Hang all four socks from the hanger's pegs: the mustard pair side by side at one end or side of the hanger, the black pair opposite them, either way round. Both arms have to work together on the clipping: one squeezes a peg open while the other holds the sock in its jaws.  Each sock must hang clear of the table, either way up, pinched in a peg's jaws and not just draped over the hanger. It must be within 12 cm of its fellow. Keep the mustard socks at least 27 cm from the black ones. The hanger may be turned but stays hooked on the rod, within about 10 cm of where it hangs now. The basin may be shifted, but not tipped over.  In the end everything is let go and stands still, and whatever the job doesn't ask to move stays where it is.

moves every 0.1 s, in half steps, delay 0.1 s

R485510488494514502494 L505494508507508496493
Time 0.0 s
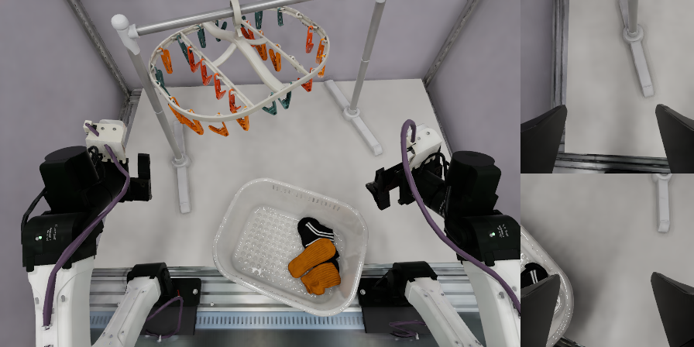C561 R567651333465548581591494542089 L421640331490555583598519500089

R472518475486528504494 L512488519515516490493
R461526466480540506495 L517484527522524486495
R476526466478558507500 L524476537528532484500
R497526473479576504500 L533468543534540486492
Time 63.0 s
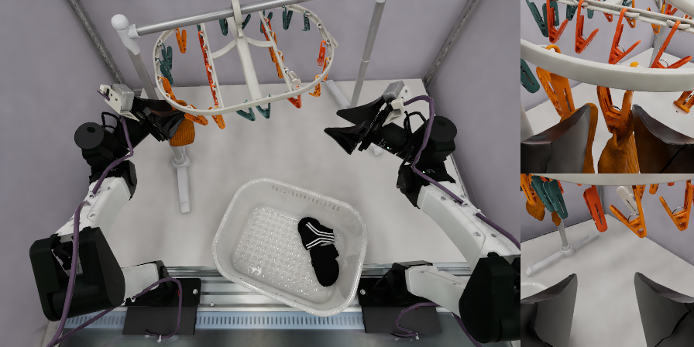C561 R539635361418488555555503583054 L447633374569483571571494430041

R538442563511484502500 L501468502508500502500
R536442560511486502500 L500470500508500502500
R525446543511488502500 L500476500506500501500
R522452534511490502500 L500486500
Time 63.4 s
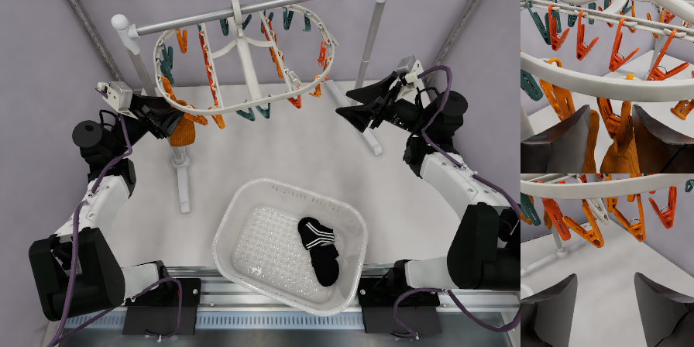C561 R547632375415487550550504586054 L447630374569482570571497430041

R518454529508492502500 L500492500
R519456530508494502500
R519460530508496502500
R515464524507498503500
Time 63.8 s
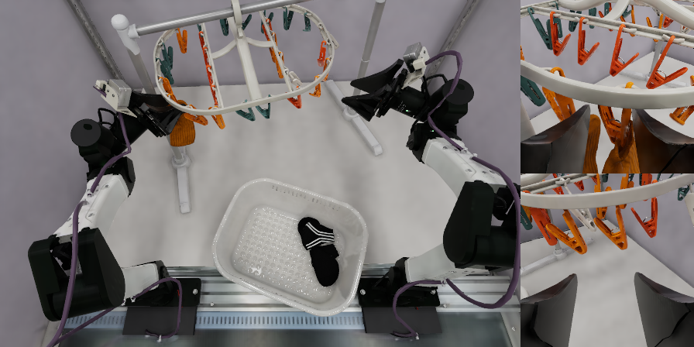C561 R550630380413486547547503588054 L447629375569481570571498430041

R513466520506498501500
R512466519506498501500
R512464519506500501500
R513468520
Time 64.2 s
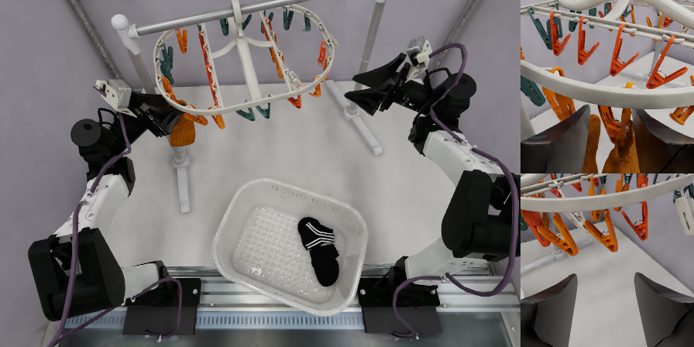C561 R551629383412485545545503589054 L447629375569481570571498430041

R513470520
R510472515
R508472512
R504472507
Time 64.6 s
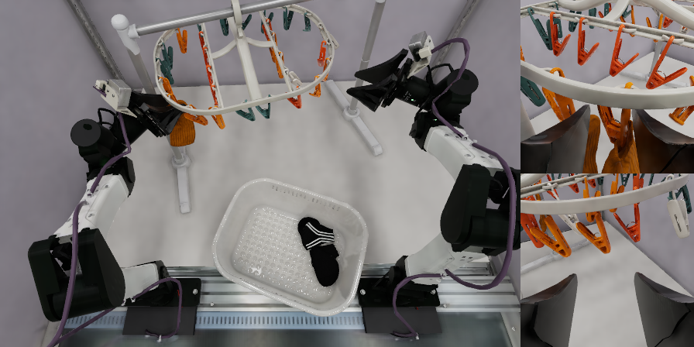C561 R553629385412486544544503590054 L447629374569481570571498430041

R504472507506500501500
R504472507506502501500
R504472507506502501500
R505476504
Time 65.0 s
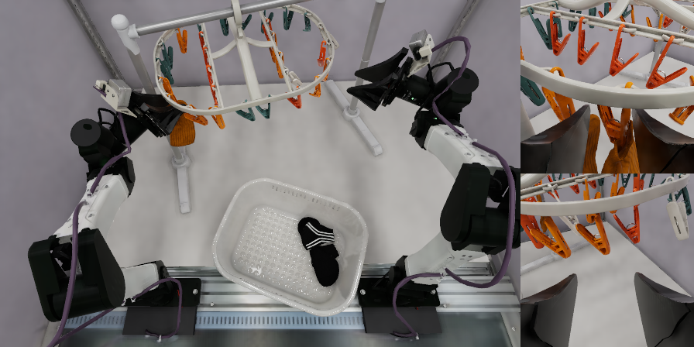C561 R553628385411485544544503590054 L447629374569481570571498430041

R504484502
R502492503
R501494502
R501494502
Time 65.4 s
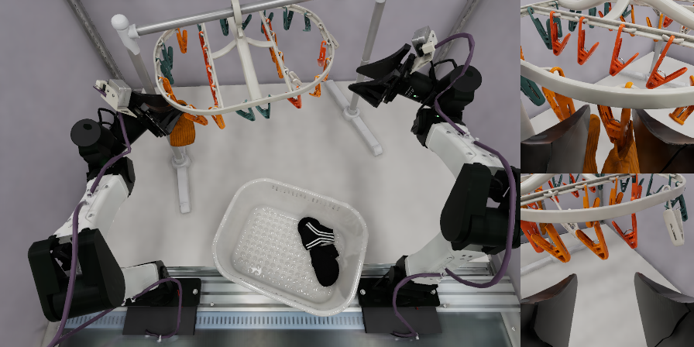C561 R553626386411485544544501590054 L447629374569481570571498430041

R501496502
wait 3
R473502503502508503500
R446508504502516503500
R424512504503522505500
R406522498500522504500
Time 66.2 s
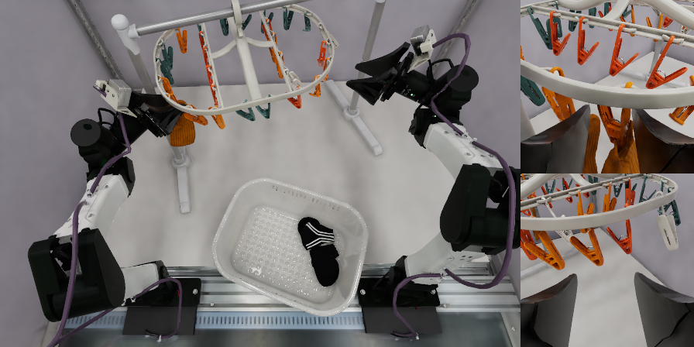C561 R550625387414482548548501588054 L447629374569481570571498430041

R419524507499524503500
R436526519498524501500
R453524528496520498500
R460520530496514498500
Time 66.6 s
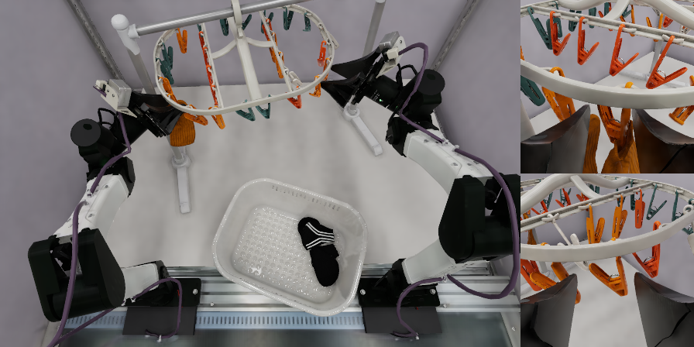C561 R536624387418479553555500584054 L447629374569481570571498430041

R471518526495508496500
R477512524498504497500
R484514515 L479500478
R487516509 L457500456
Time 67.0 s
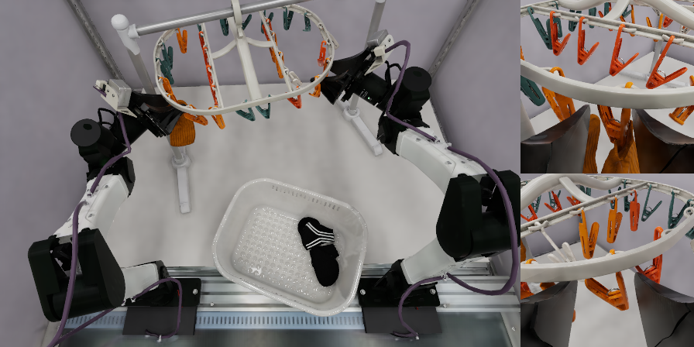C561 R533625391421479558559501581054 L447629374569481570571498430041

R488516503 L459502455
R487516501498498497482 L468510440499504503500
R486516500498496497482 L482518428495508503500
R486514500498496497468 L507530419488510510500
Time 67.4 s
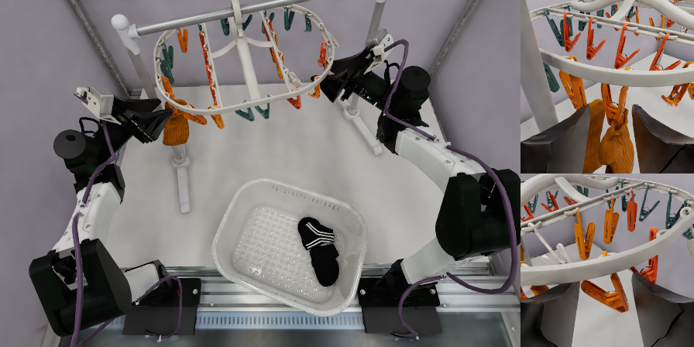C561 R533625392422479559560501580044 L440627368567481572573499431041

R488514500498496497477 L529534415484508515500
R492512498498496497481 L556540417477510520500
R494506499 L544552443475508513500
R498504497499498498482 L542572454465506513500
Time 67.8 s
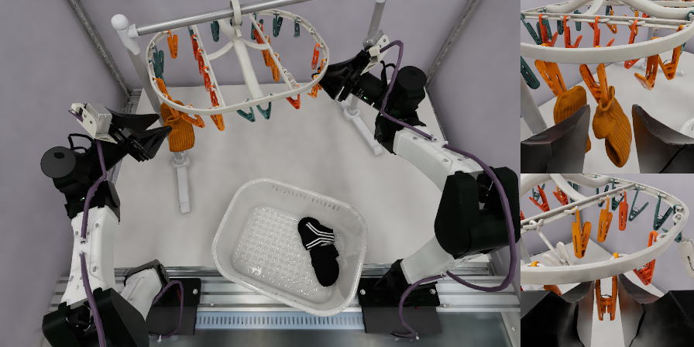C561 R531626392421480559560501580019 L444625354570486570571505430041

R498502497499498498482 L538576459464504514500
R497502495500498500485 L549572447461504518500
R498500497500498500486 L538548452472500516500
R498500497500498500486 L541544452477500520506
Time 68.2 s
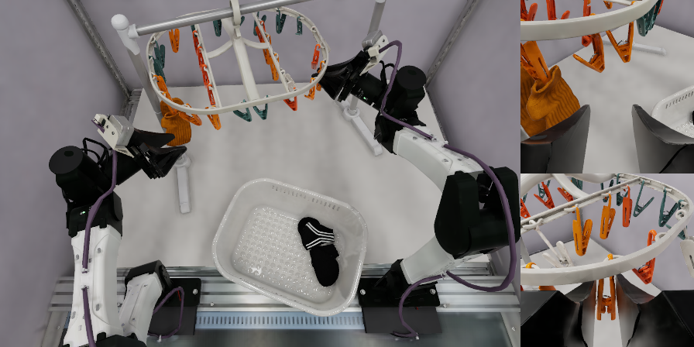C561 R531627392421481559559501580015 L450632347573499568568500427041

R498500497 L541554457475498521506
R498500497 L552566455469500522505
L539554461475498521500
L539548468481498522500
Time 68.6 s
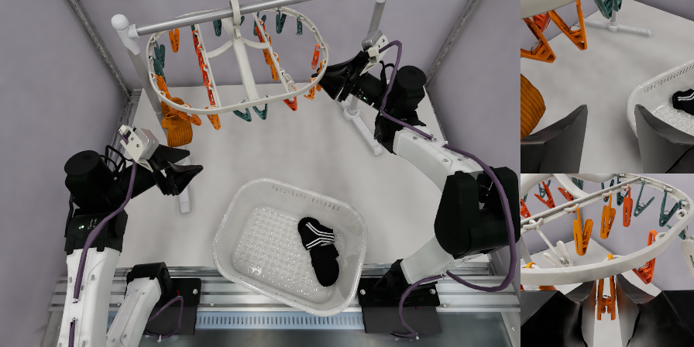C561 R531627392421481558559501581015 L461636336576512563564499423047

L540550474484500522500
L555552472486504523500
L540538481491502520500
L538536490494500520511
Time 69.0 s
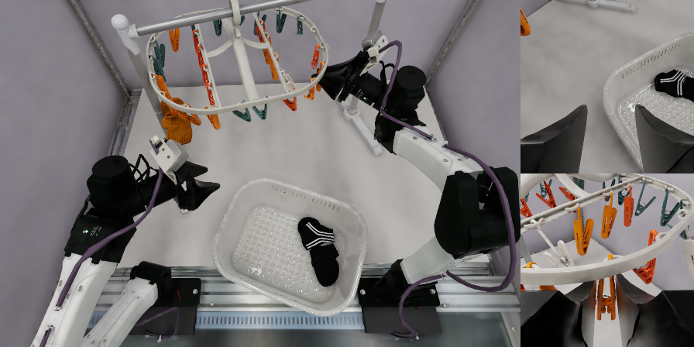C561 R531627392421481558559501581015 L471643329579525556559498419047

L542538495494498520511
L562544489492504522508
L553538494492504517500
L549540499492500517500
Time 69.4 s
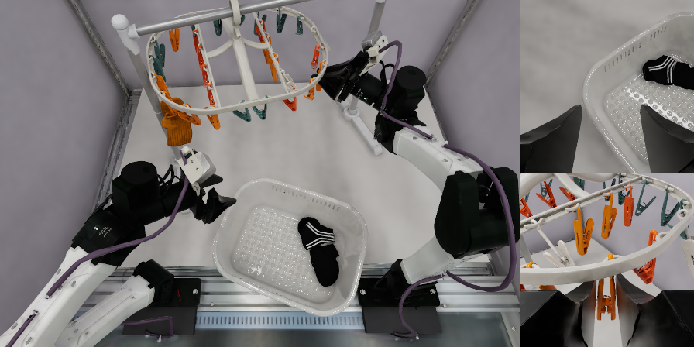C561 R531627392421481558559501581015 L479648324580534550552501415058

L552536500494498516500
L571536488494506516500
L561526492496504512500
L564518499497502509511
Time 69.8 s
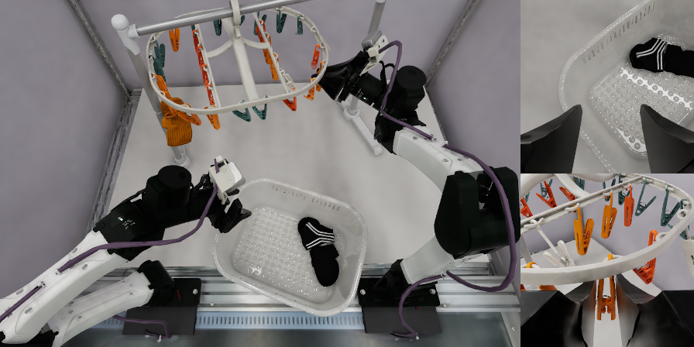C561 R531627392421481558559501581015 L488657320578547542547501412058

L570508498500504507511
L584508491499508506508
L574504493499508503500
L574510493499506503500
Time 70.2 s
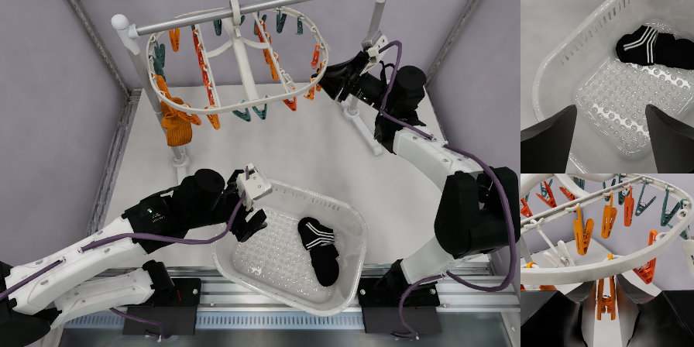C561 R531627392421481558559501581015 L497663317574557536542502409069

L577510491498506504500
L592506484499512503500
L581504489498510501500
L578512488497510502507
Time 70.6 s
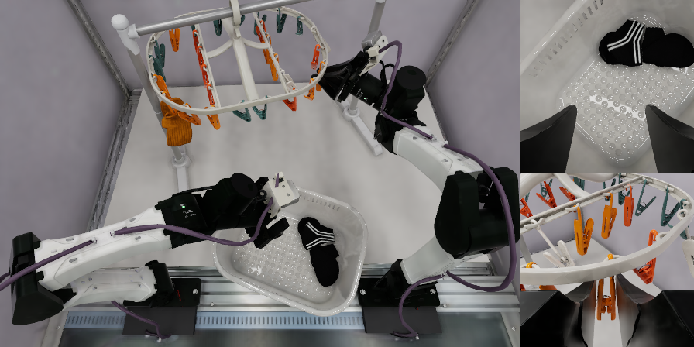C561 R531627392421481558559501581015 L505668314571563530537502407069

L580516487496510505507
L594520480494514506505
L576516485497510502500
L566528488497508502500
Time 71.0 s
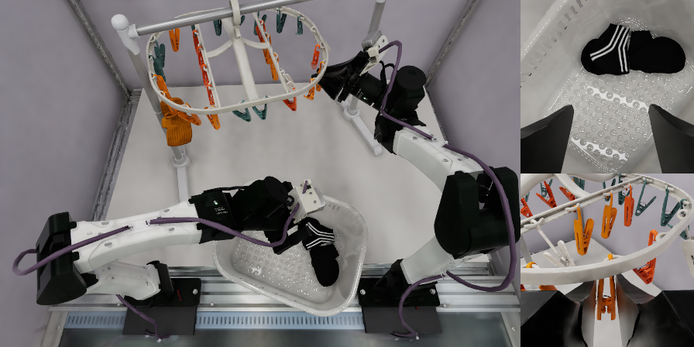C561 R531627392421481558559501581015 L516674311567571522531500405075

L563536490497506502500
L567534493
L564550497498504501500
L553552504499502498500
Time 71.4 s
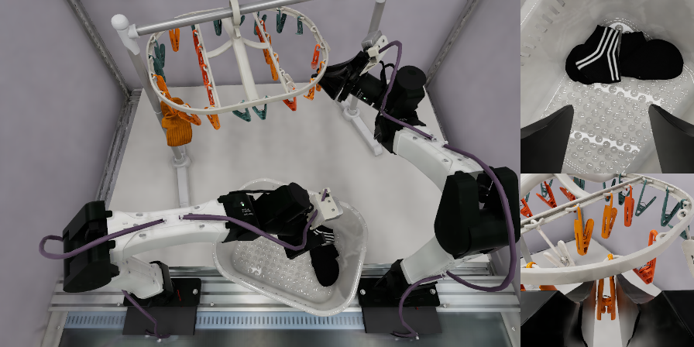C561 R531627392421481558559501581015 L522682309563575518527499404075

L550548511501500497500
L543528508501500494500
L539522508502500492500
L536518508502500492500
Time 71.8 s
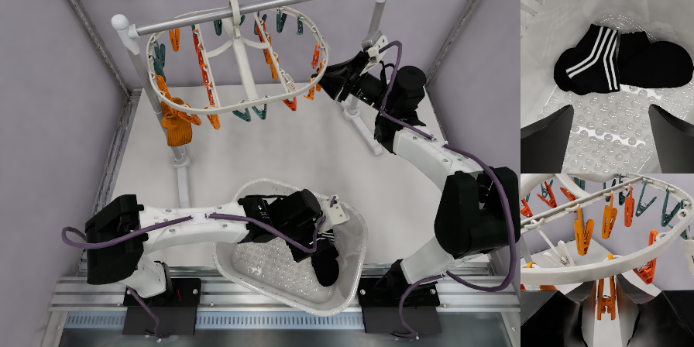C561 R531627392421481558559500581015 L526691309560578516527499404075

L536520508502500492500
L532526506
L527522504502500496500
L525518503
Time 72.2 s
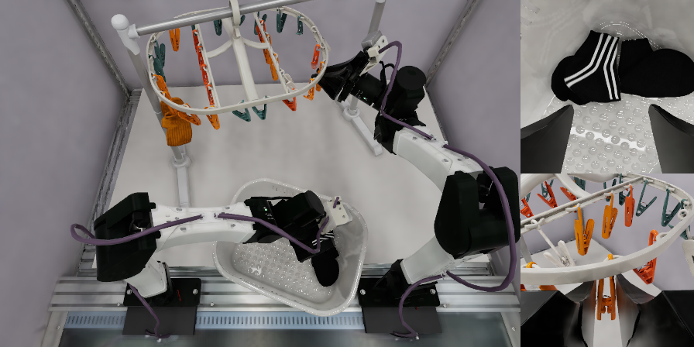C561 R531627392421481558559500581015 L528694310560578516527499404075

L524518504
L523520502501500497500
L523520502
L520516501
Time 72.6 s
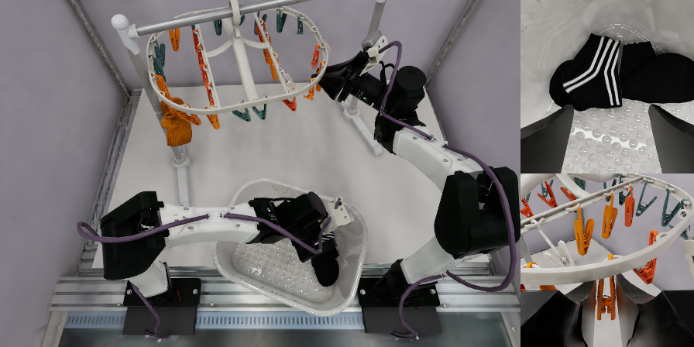C561 R531627392421481558559500581015 L529696311560578516527499404075

L520506501
L520500501502500492500
L520498501502500492500
L520498501501500494500
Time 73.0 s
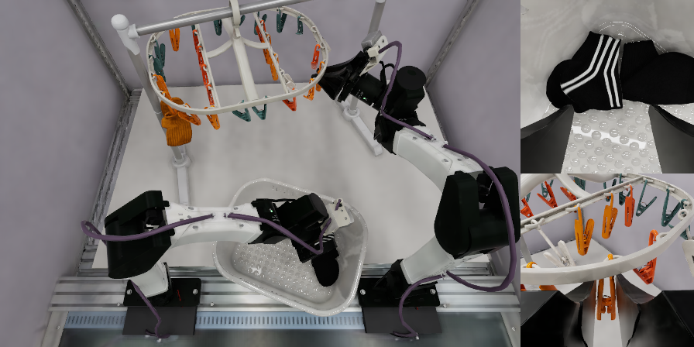C561 R531627392421481558559500581015 L529698311559579516527499404075

L516500499
L513502499
L512498500
L510496501
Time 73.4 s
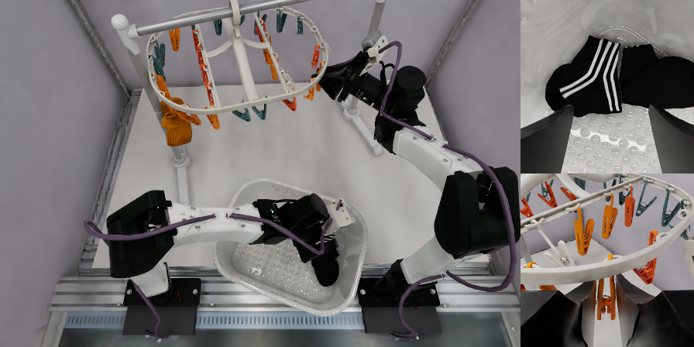C561 R531627392421481558559500581015 L531698311560578516527499404075

L508494502
L506496501
hold
hold
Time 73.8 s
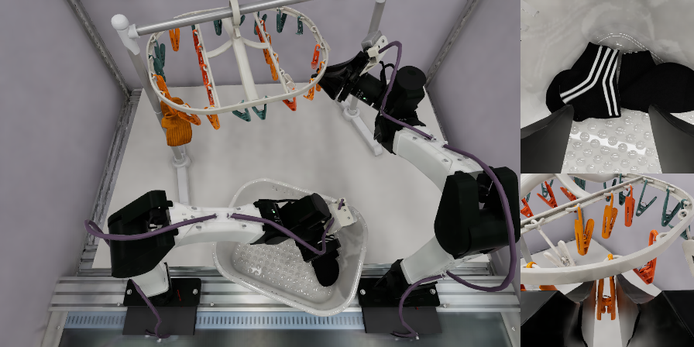C561 R531627392421481558559500581015 L532698311561577517527499404075

hold
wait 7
L515506505501498497481
L534510509501498497481
L552512514501496494467
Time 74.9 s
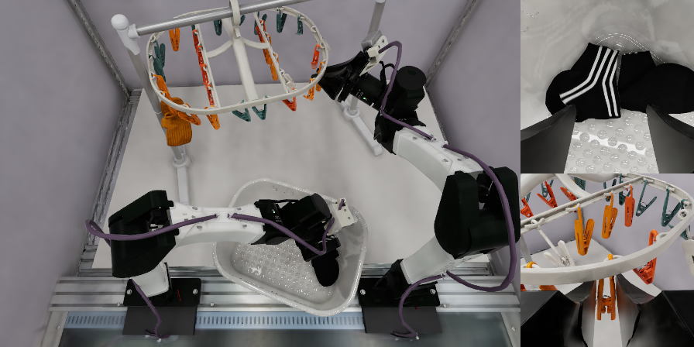C561 R531627392421481558559500581015 L533698311561577517527499404064

L563510517503494491479
L563506517504494488466
L564502518504494488479
L561502518504494488468
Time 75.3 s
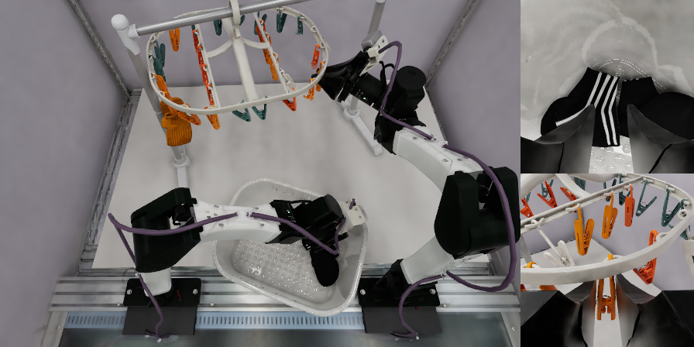C561 R531627392421481558559500581015 L539701312561577518529499404031

L560504519504494488481
L542516513502496489490
L527528509502496492500
L515528505501498494500
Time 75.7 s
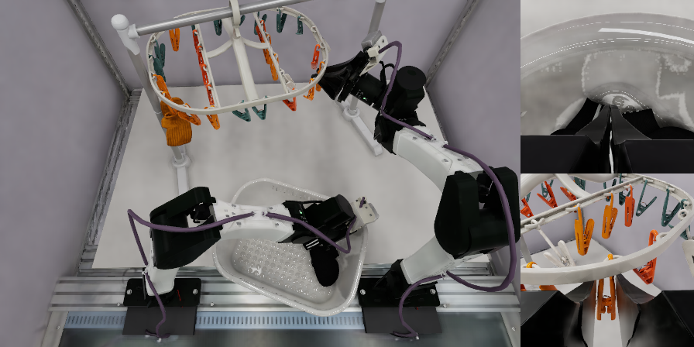C561 R531627392421481558559500581015 L548704315564575520531499405000

L509524503
L504522502
L501520502
L489518498
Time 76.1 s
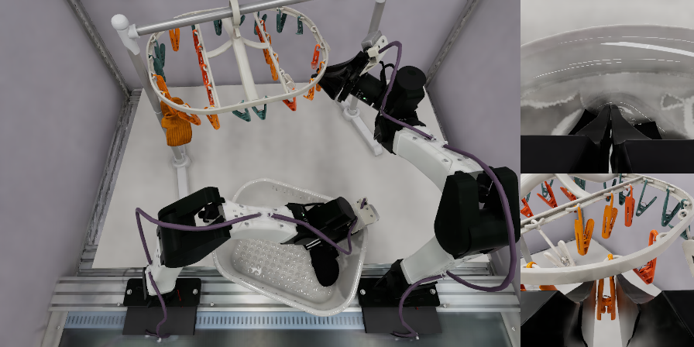C561 R531627392421481558559500581015 L550707315565573521532499405000

L475518495
L459518491
L447510489
L441496490
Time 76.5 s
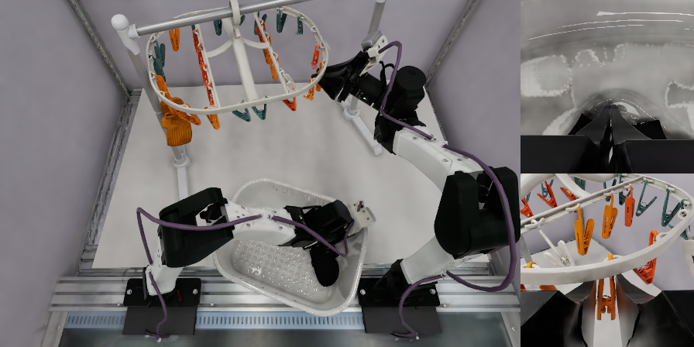C561 R531627392421481558559500581015 L548710315565573521532499405000

L430494488
L428494487
L429494489
L434492490
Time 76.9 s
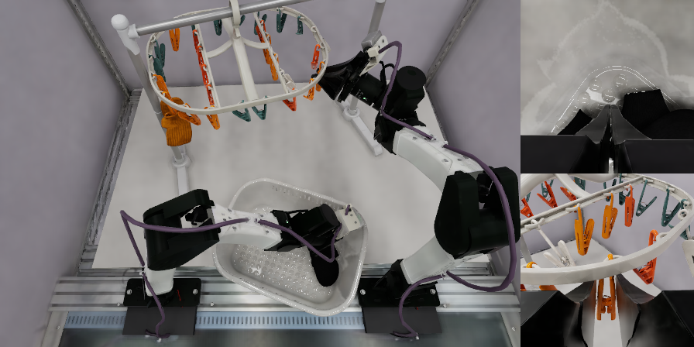C561 R531627392421481558559500581015 L540710312565573521532499405000

L438488492
L458472498502506499514
L475454506500510500508
L479450511500524507524
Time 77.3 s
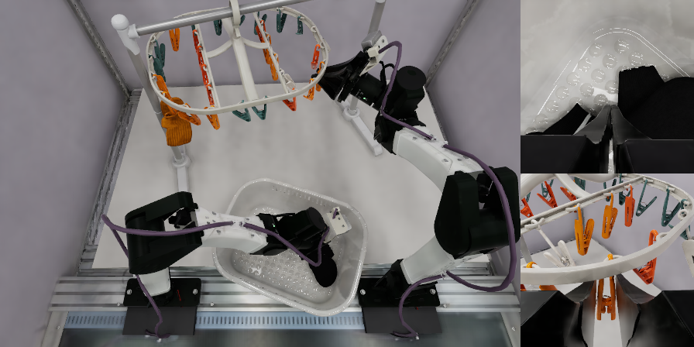C561 R531627392421481558559500581015 L533709311564574521532499405005

L470454512498538516516
L464456511499550520533
L456460505498556523521
L448464497496560524533
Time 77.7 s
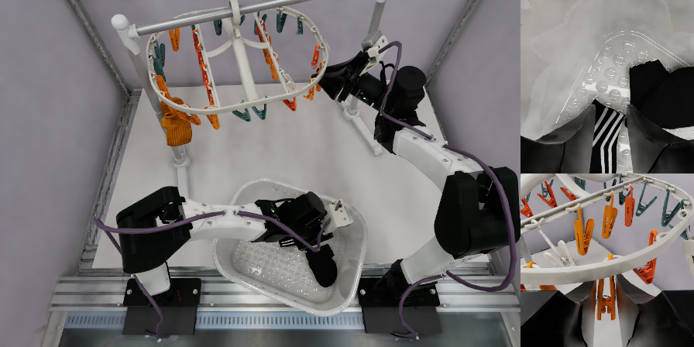C561 R531627392421481558559500581015 L532703314562577513519501402037

L445466492495562525520
L454480487494548520514
L461494484494534513500
L467508478494522509500
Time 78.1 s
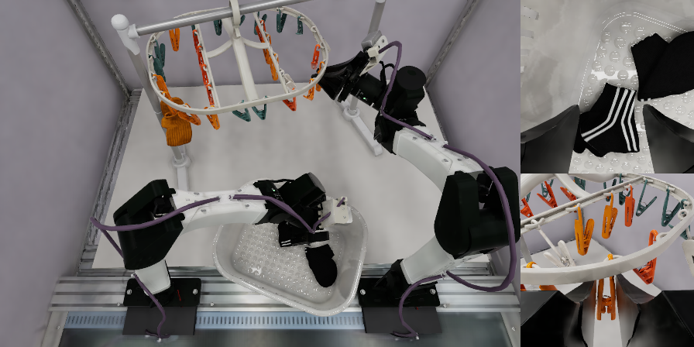C561 R531627392421481558559500581015 L528698317557582501499502400063

L474510481493514507500
L479508485493510504500
L480506487493508504500
L481506489493506504500
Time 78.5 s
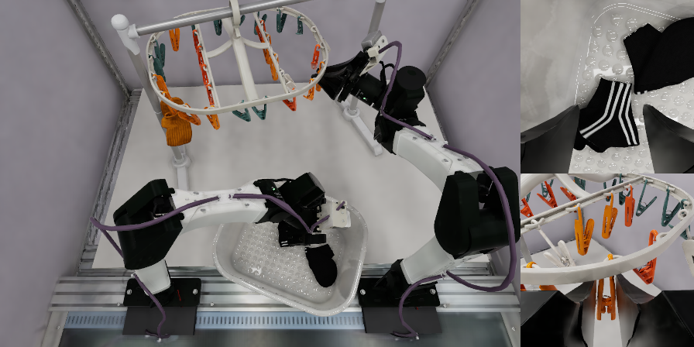C561 R531627392421481558559500581015 L527699315555583497492502400063

L481506489493506504500
L482506490495504503500
L485504495
L488502496
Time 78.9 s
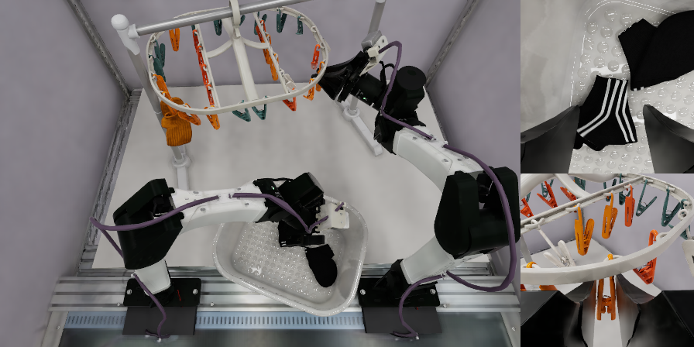C561 R531627392421481558559500581015 L526699315554584494490500401063

L492500495
L496496498
L500494500
L503494501
